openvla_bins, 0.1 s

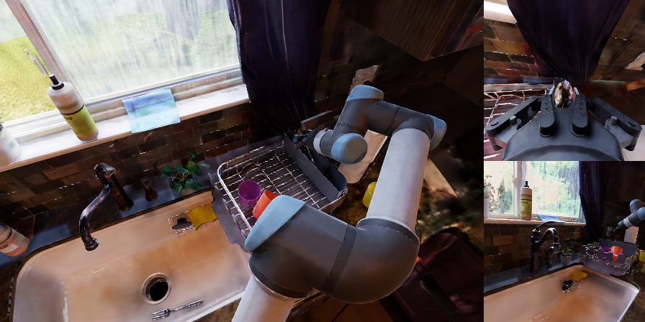R 216 -89 913, -17 -21 96, 92 -37 8, 38. Camera 861, 0 -63 -77

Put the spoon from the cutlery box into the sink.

126 120 114 128 128 128 1
